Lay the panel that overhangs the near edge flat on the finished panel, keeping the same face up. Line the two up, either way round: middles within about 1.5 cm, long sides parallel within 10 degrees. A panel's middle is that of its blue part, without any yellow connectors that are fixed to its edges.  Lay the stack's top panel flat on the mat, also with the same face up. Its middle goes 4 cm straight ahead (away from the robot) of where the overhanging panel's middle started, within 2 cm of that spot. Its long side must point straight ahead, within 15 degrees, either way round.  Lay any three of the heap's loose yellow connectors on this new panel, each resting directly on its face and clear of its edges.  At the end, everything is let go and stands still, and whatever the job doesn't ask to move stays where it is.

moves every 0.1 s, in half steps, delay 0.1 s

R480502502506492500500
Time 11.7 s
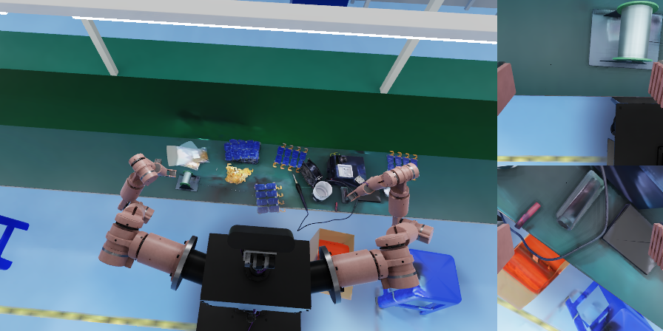C561 R631799384503596529581481556081e657770334 L409798403501595530600500494081e383773357

R455504503510482499500 L501496504
R420510504520470498493 L501496504
R393514507527460497493e497516479
R372518502533448497489e502522463 L501496501
R361522499538440495493
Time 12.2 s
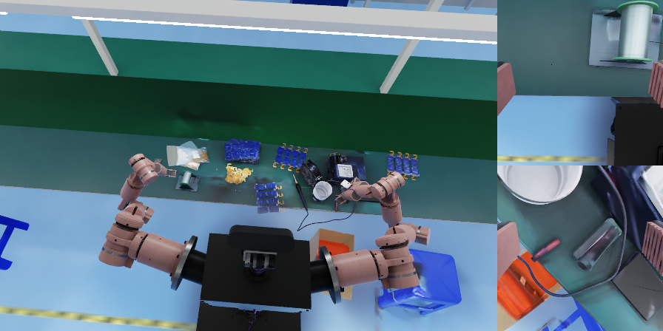C561 R610802387493588548561466572073e659771329 L409798403501595530600500494081e383773357

R362530484544432495489
R366536471548424494493
R390550443553414487490e624376458
R390554429557406489494e586428417
R411560411557404489492e567450399
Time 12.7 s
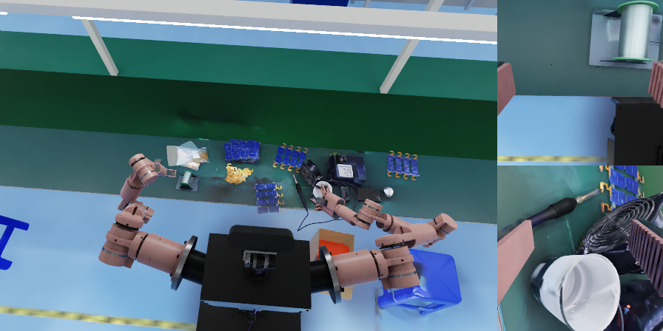C561 R578809383458561567509429570058e675759318 L409798403501595530600500494081e383773357

R432562407556410490500e547462415
R452560408551416491495e528474442
R468556413546426491500
R483538445533452495500
R486522467520468498500
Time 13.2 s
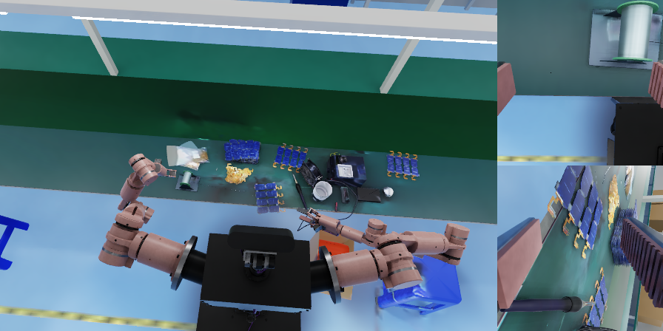C561 R567822363421540547468408524052e684753304 L409798403501595530600500494081e383773357

R489508485510484499500
R493498498
R494496500
R494496500
R496496501
R496496501
R497496500
hold
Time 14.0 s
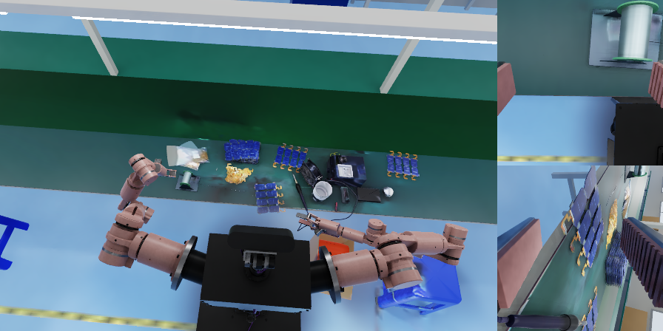C561 R566824361418538543466408518052e682755302 L409798403501595530600500494081e383773357

hold
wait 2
R485514508507502510493
R474526516510504520493
R461546525515506532485
R446556533521508541489
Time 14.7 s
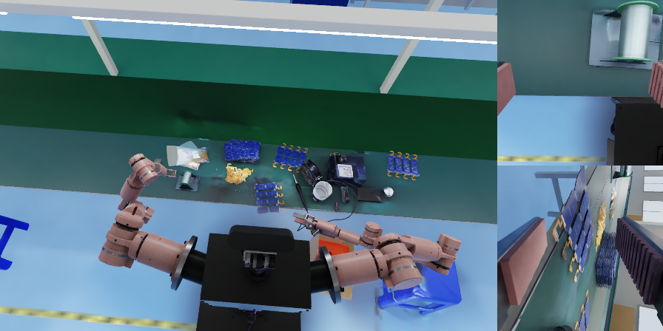C561 R560828364414522546480402509042e673767296 L409798403501595530600500494081e383773357

R444548534514508533488
R444530534509506522495
R450512531505504512500
R458504528
R463500522
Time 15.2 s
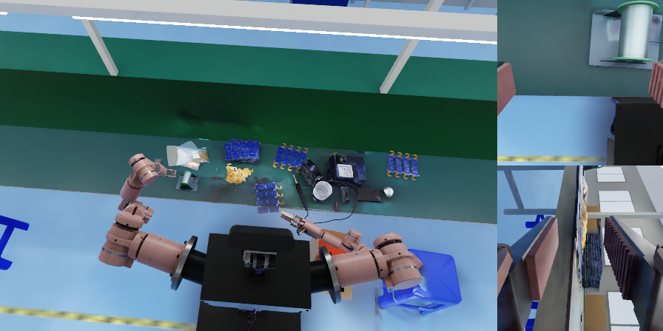C561 R547835372414502551498400501031e648788291 L409798403501595530600500494081e383773357

R466498520
R482498510501500501479
R497498503501500501479
R500500500500500500483
R500500500500500500495
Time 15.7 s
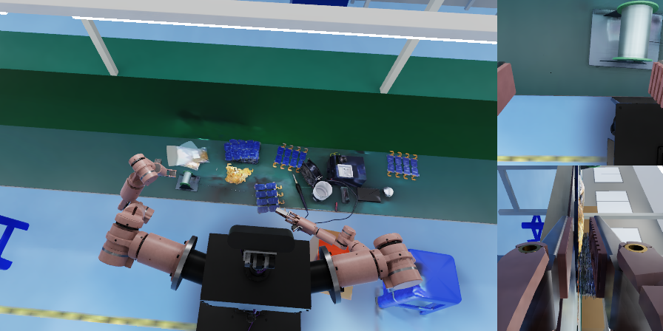C561 R543835374414502551499400501008e644789294 L409798403501595530600500494081e383773357

hold
hold
hold
hold
R500500500500500500496
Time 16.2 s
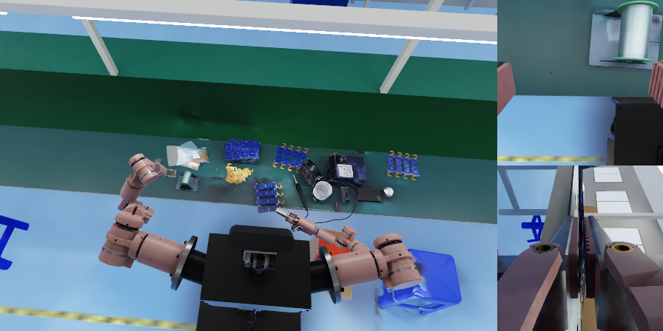C561 R543835374414502551499400501003e644789294 L409798403501595530600500494081e383773357

hold
hold
hold
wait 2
R489500494500508500498
R476500489500518500498
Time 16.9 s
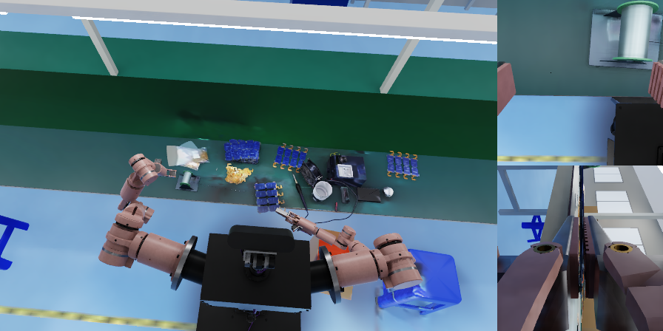C561 R543836374415503553497400501003e641790289 L409798403501595530600500494081e383773357

R464498481499528501498
R458498481499536501498
R458498481499540501498
R461500484499540501498
R468502488497532503498
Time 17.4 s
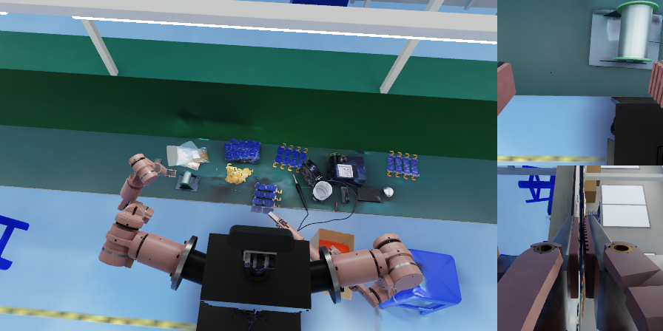C561 R532835369436502577497400500003e622791271 L409798403501595530600500494081e383773357

R474502492497526503498
R488500495499514501520
R496500498499504501520
R512500481500500500523
R525500462500500500510
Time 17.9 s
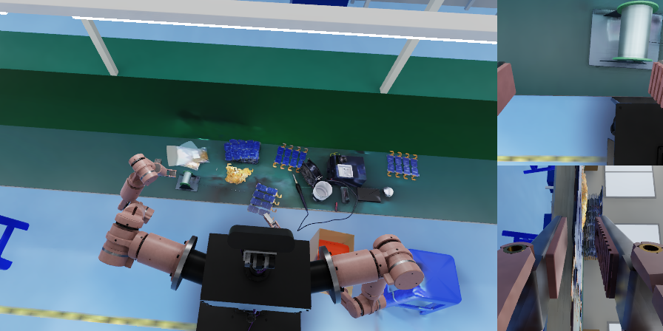C561 R530835367445502583499400501023e613788263 L409798403501595530600500494081e383773357

R542492454493486493516
R552482453488472487512
R548468476487458480513
R540464499482450474506
R535460509484448474508
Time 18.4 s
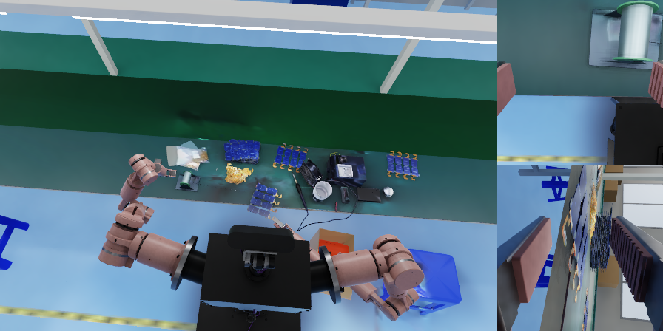C561 R541831360426521564484402513043e644781273 L409798403501595530600500494081e383773357

R538464509486448475506
R532474512490462480506
R526480514494474484500
R511490506496486493500
R505496509
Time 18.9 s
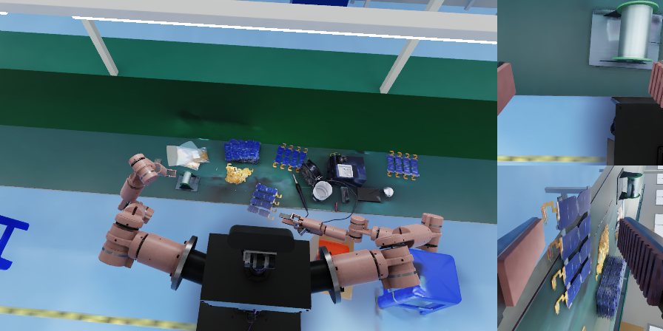C561 R547824362415537537466407515049e673762316 L409798403501595530600500494081e383773357

hold
hold
hold
R494512508503502506496
R489526518505502512500
R480546529509500519486
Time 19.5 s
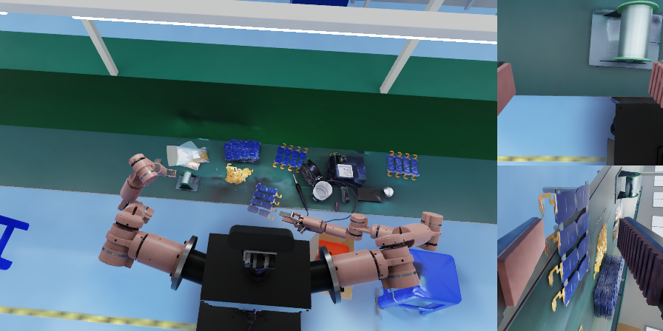C561 R546826364414533538470406513046e670765316 L409798403501595530600500494081e383773357

R473558538513500523488
R466550536508504517489
R460536531504504513495
R459518523504500507500
R462512521
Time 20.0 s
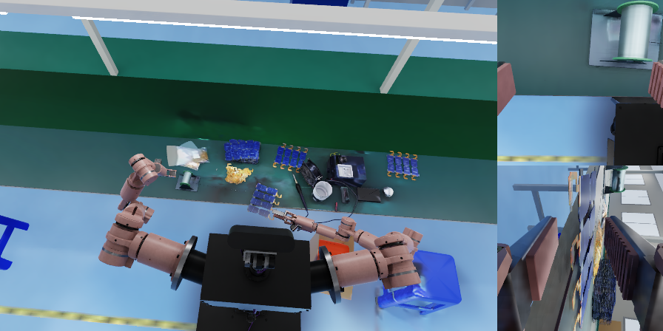C561 R537838372410518541483402507031e656781309 L409798403501595530600500494081e383773357

R464504517
R468504513
R484502506499500501480
R496502501499500501480
R500498500500500500484
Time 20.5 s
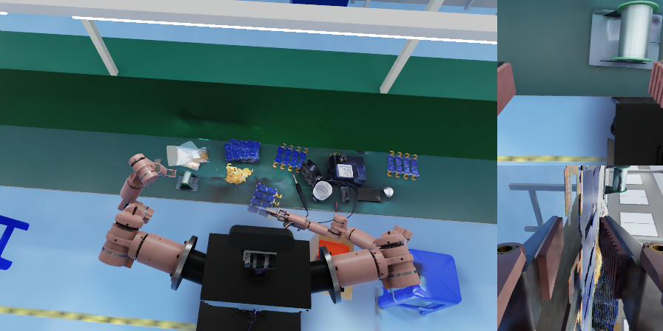C561 R531838375410517540484401506011e650783312 L409798403501595530600500494081e383773357

R500492500
R500488500
R500484500
R497482500500500500494
R497482500500500500494
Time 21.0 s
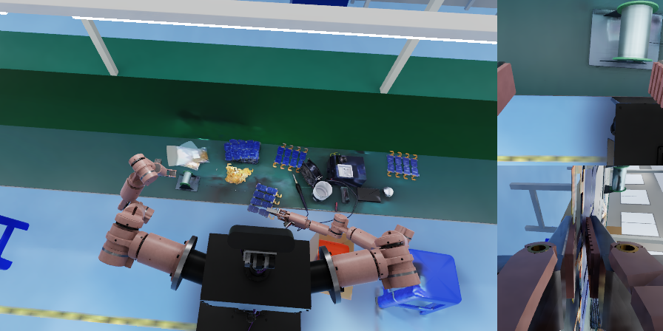C561 R531835375410518540483402506004e652782313 L409798403501595530600500494081e383773357

R500474500
R500468500
R501472499
R500474497
R500486500
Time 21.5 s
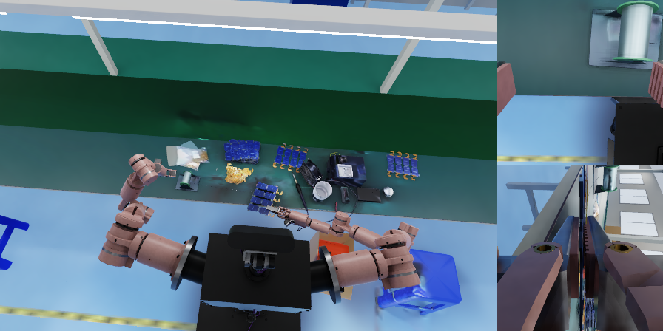C561 R531828375410518541483402506003e655780314 L409798403501595530600500494081e383773357

hold
hold
hold
R505492514499504499498
R510482532497508497498
R515462559497514497498
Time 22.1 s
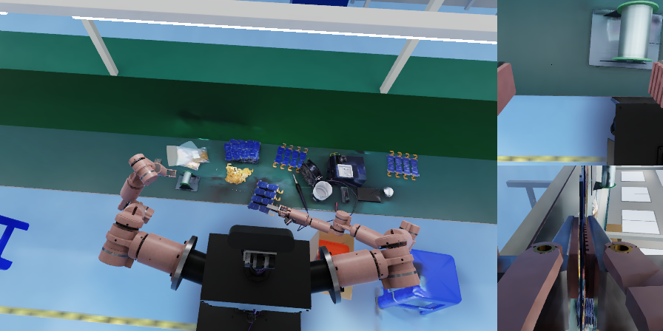C561 R532826378412519543482402508003e657777317 L409798403501595530600500494081e383773357

R521450580496520496498
R529442601495528494498
R532438614493534493498
R535450619491548490498
R535462625489558488498
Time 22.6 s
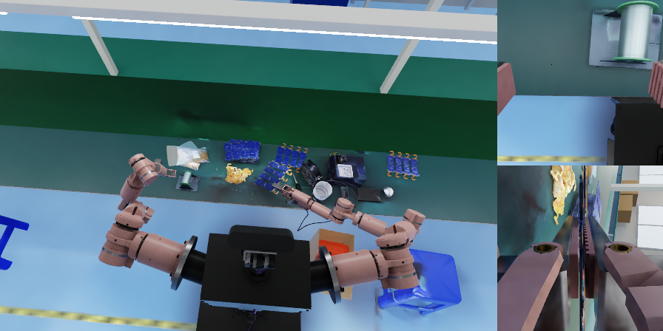C561 R542813408432529567479404521003e653774325 L409798403501595530600500494081e383773357

R529476619486564488498
R528486618486570488498
R515498594490566492498
R509510576492560497498
R504520558494554500498
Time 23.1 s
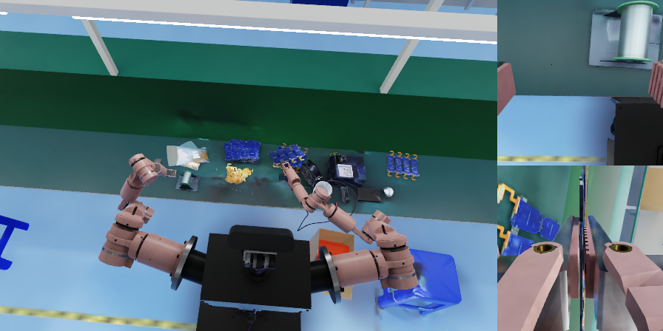C561 R550812435485542590489409541003e621782329 L409798403501595530600500494081e383773357

R499526547499550501498
R494522532500538500498
R492516524500526500498
R496506514500512500498
R496502501
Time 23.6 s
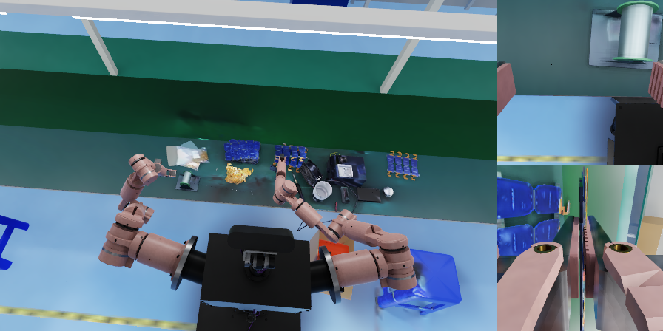C561 R550818444514542590503409542003e591778330 L409798403501595530600500494081e383773357

hold
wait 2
R508516509500512500498 L517500504507510507500
R517532519500524500498 L535498509513522515500
R509536516500520500498 L566498516524542527492e488482522
R504536510500514500498 L591496523534556534492e494474532
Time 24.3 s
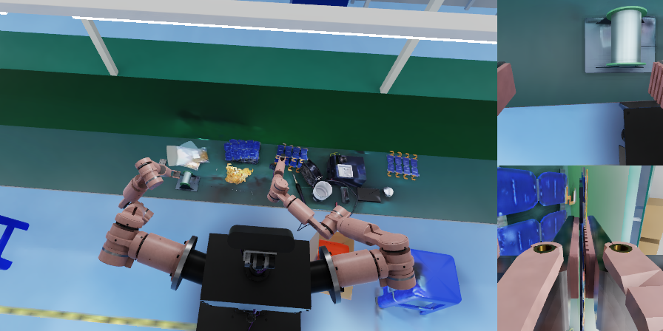C561 R554823446525542587508409541003e582771333 L417797406497591541597513479080e385773359

R500530500499506499514 L611500521540568545488
R495518494499500499505 L628502525544574549493
R497518494500500500506 L638508524546578550489
R497518494 L636514522546578550493e591630377
R496516496499500499508 L642530514546576548490e558620353
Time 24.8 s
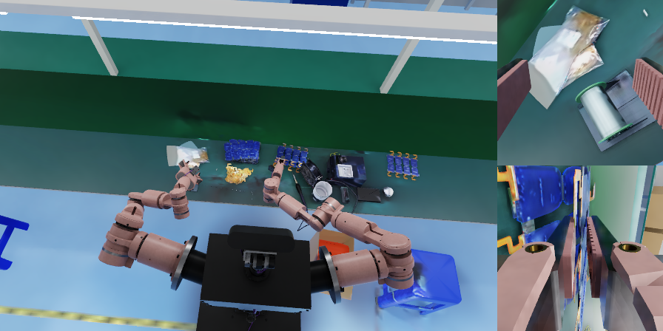C561 R554829446527542587509409541009e573761336 L449797414503567575552563442062e392776359

R499514499499500499507 L645538512548576551494e512574382
R499510496500502500508 L622546503539562543492
R499508493500502500505 L607542505535554539495
R495504486501502499507 L579532507525540528495e488502489
R494500478501502499506 L552524504517528519500e495504488
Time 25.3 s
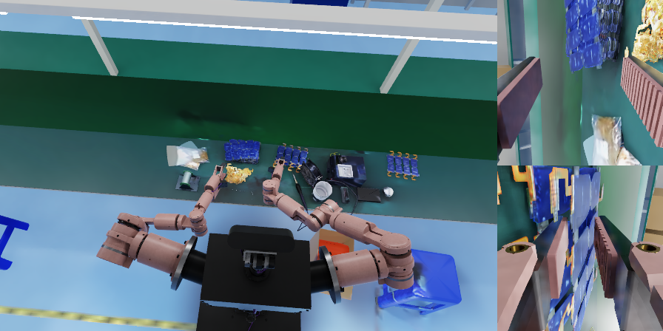C561 R553831444527542587509409541019e571762333 L481806417530543585491590458052e395789341

R492496470500500500507 L524510503508512509500
R489492464 L503504500
R494498476e531564453 Le505510476
R503506489 Le504510478
hold
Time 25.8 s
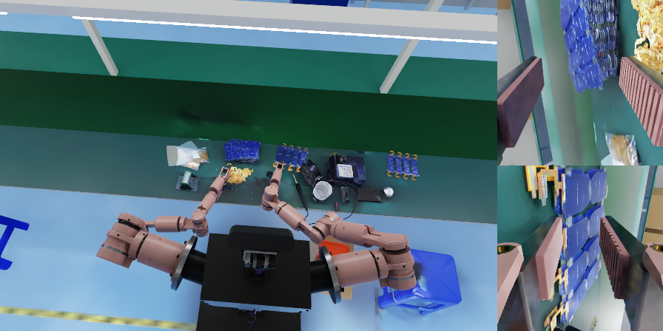C561 R552831438527543586509410542025e574771326 L484808417533541585485591462051e395790338

hold
hold
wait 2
R500482492497504508500 L503514516504490499493
R501466483492508518500 L508528530509478498493
R505438466487516533509 L513544547513464496483e605522449
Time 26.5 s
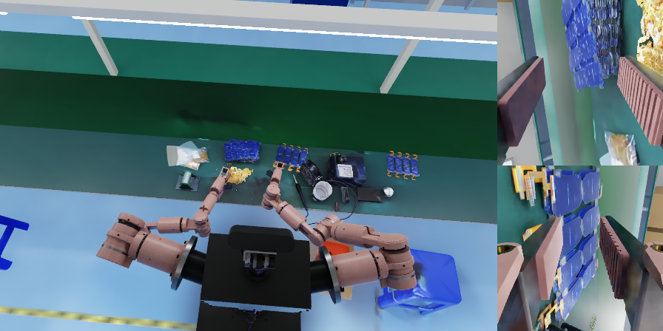C561 R551826437526546585515411543025e575773324 L485810420527538589489593464045e403791336

R505412455481522544509 L517556560516454494487e643512452
R528394456477526558512e508506503 L515558562513458494483
R550386460474530567508e516494539 L515544562511466498491
R582396483477528561509 L508528557507480499494
R604414495479528557505 L507514550503494500500
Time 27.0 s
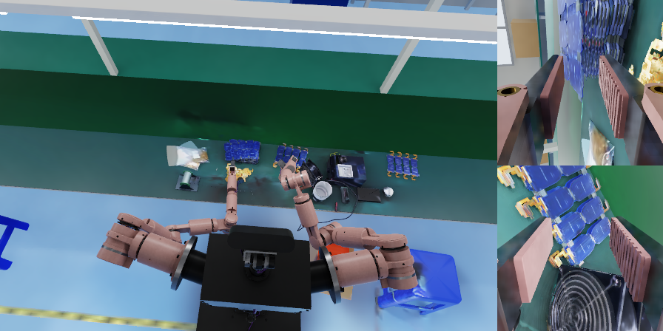C561 R562801426513575565566444551041e578773326 L488823436497527596504596474024e428789334

R622430503479528554506e538470590 L501508545
R625436511482526551500e558462606 L499508538
R624440515484522544505 L499504520500500500487
R610446511484520542500 L500502506500500500487
R582456510490516531500 L500496500500500500489
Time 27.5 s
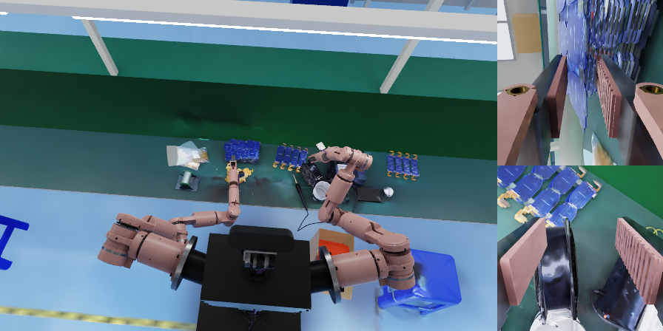C561 R593786427489586549592490539047e587764346 L487824443496526597503597475011e433786339

R558470507492512521500 L500488500
R527488503495506510500 L500482500
R508494503 L500476503
L501474504500500500494
L500474506500500500494
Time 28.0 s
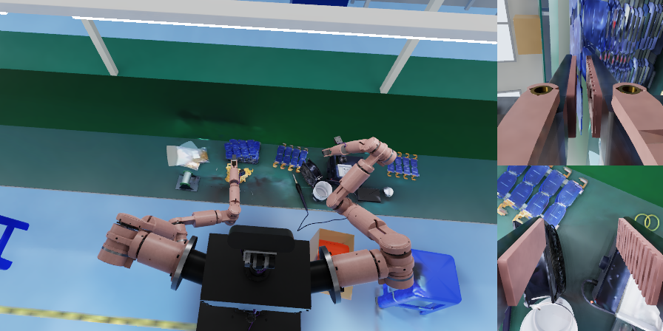C561 R600781428484587547594499534048e593758354 L489819444497526597504597475004e432786339

L500470503
L500468500
L499472499
L500476500
L500488500
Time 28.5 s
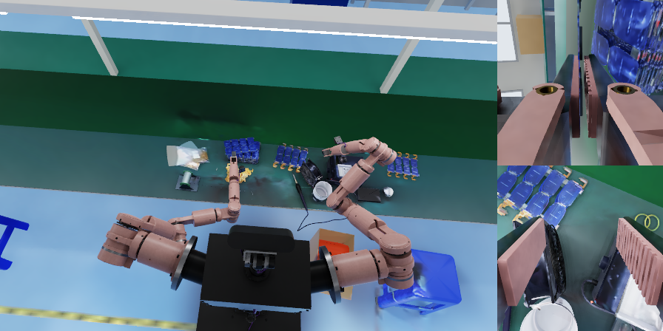C561 R600781428484587547594499534048e593758354 L488812444497526597503597475003e431786339

hold
hold
hold
L507498493499510501498
L516496488499520501498
L527496476494538503498
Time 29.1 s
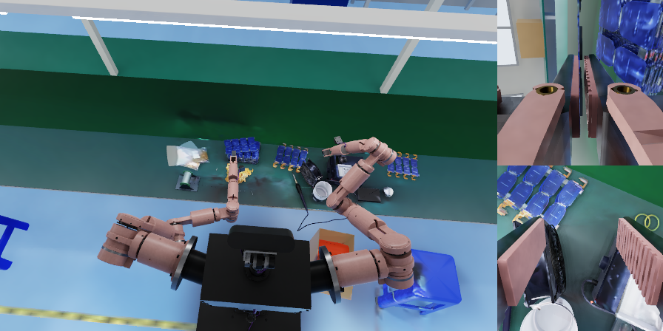C561 R600781428484587547594499534048e593758354 L490810443503526596501596474003e424787340

L537492466494554505498
L540490461494562505498
L545490460493568507498
L545490460493568507498e384460556
L542490460494568508498e399436573
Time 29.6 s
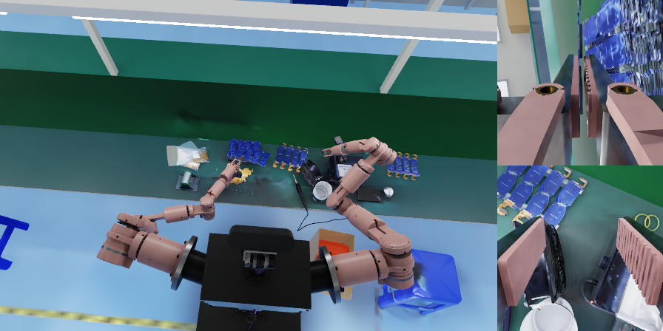C561 R600781428484587547594499534048e593758354 L503809433555535576479594472003e398783348

L543496461493568507498
L541502465494568508498
L540510467495568507498
L540514467495566507498
L541518465494566508498
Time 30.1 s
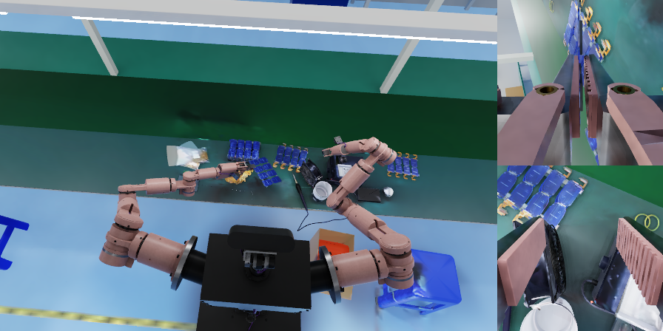C561 R600781428484587547594499534048e593758354 L516811420587542524461591486003e389762370

L544520468495568507498
L537536475498554507498
L531546480498538504498
L519544488499520501498
L511538498
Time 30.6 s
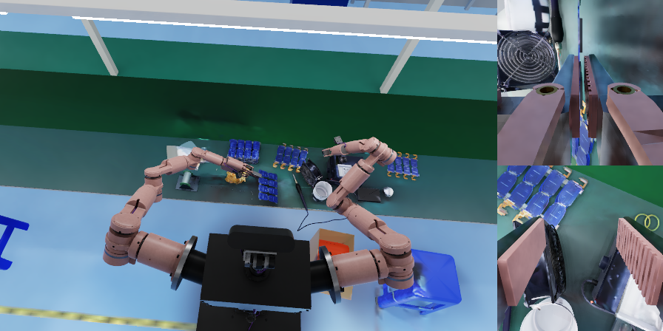C561 R600781428484587547594499534048e593758354 L523822413587547485453588502003e415752379

L499536496499500499514
L492534497497500500505
L492526500499500501505
L499518499
L499514499500500500507
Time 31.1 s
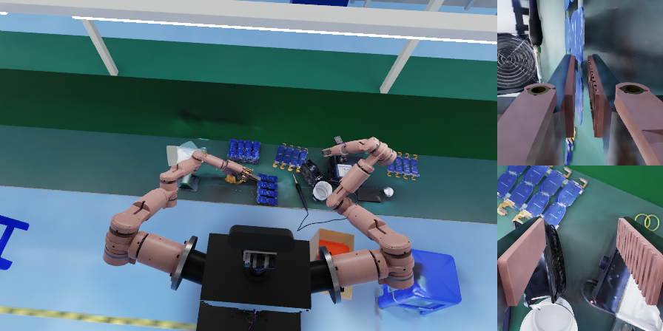C561 R600781428484587547594499534048e593758354 L521830414587547485453588501008e427755376

L500514500500500500507
L499510499500502500509
L496508498499502499506
L487502501499502499508
L480500502499502499505
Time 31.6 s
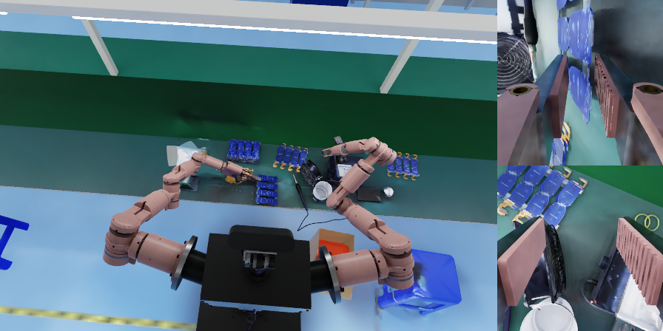C561 R600781428484587547594499534048e593758354 L521831413587547485453588501020e428755375

L472496501499502499506
L462492502
L476494503
L493498501e511496498
Le527496494
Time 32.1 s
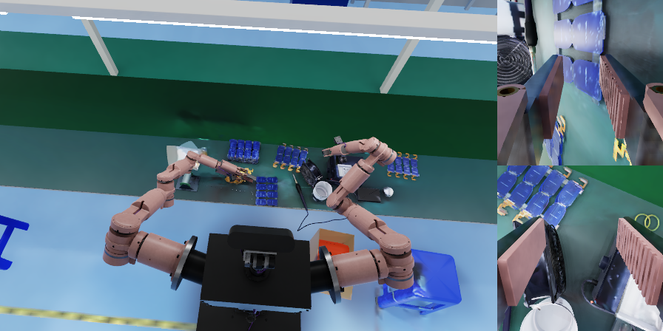C561 R600781428484587547594499534048e593758354 L512832414586548484452588502025e424755376

L512492495
L503496500
Le490508501
L505500493e489510499
L504496499
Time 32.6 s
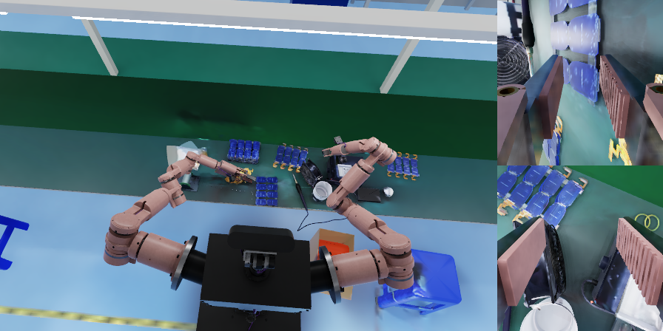C561 R600781428484587547594499534048e593758354 L515830413587546484454589502025e426754376

hold
hold
hold
hold
hold
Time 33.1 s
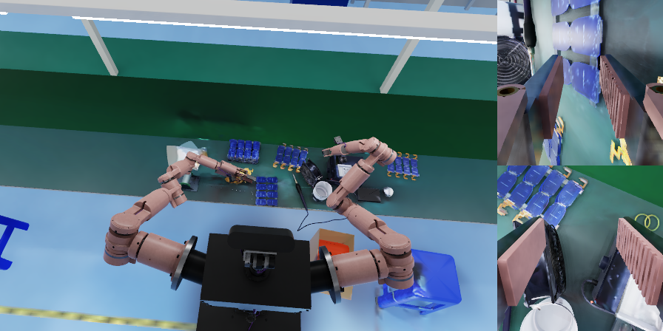C561 R600781428484587547594499534048e593758354 L514831413587547484453588501025e426754376

hold
hold
hold
L500498503e499498501
L497492511e486502502
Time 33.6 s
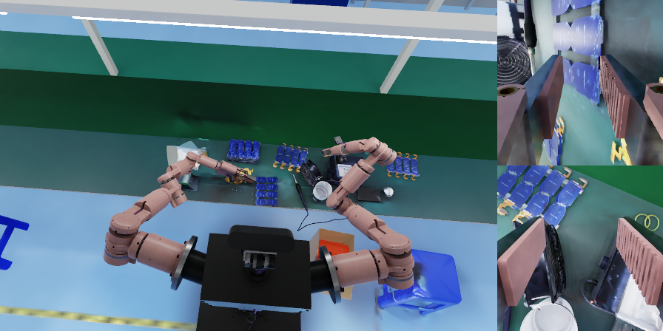C561 R600781428484587547594499534048e593758354 L514830413587546484453589502025e424754376

L495486515501500501500e470508503
L491482517e456512502
L488478511e445516501
L487480498e437522495
L489474494e434524492
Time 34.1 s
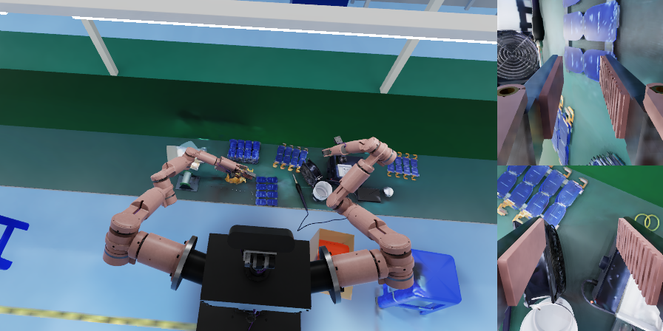C561 R600781428484587547594499534048e593758354 L513825416587547484452588502025e416756377

L491474490e439518493
L491484484e455510495
L494490487499502499500e476504497
L495496494e494500500
L499500499
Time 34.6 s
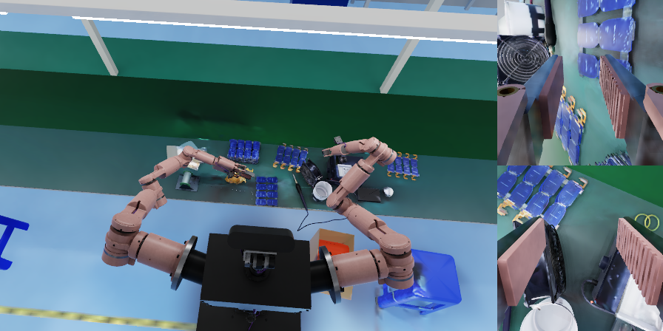C561 R600781428484587547594499534048e593758354 L511820414587546484454589501025e404759375

hold
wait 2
L497496503497486497508
L496490504493474493508
L489492502476456492517
L490490504461440490513
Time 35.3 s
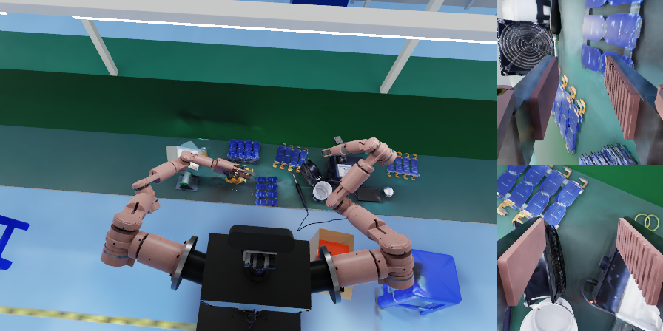C561 R600781428484587547594499534048e593758354 L511818415591542499459590485036e395763371

L486492502447434489521
L486494502434432490514
L486498505431434495515
L486500505428436498508
L486502505429438505505
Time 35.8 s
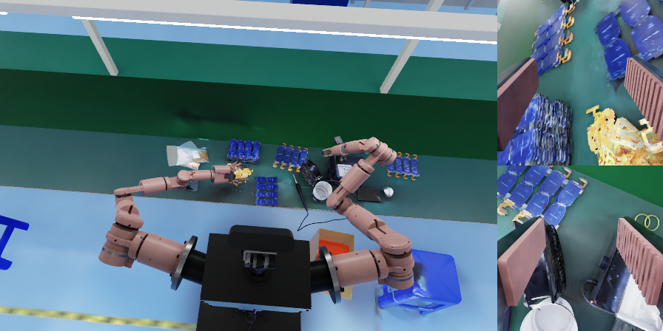C561 R600781428484587547594499534048e593758354 L508817418583546532498559420061e381763367

L491502505463468507500
L486520496440456511500
L483522496426444516500
L489512499425442519500
L495502507445454517500
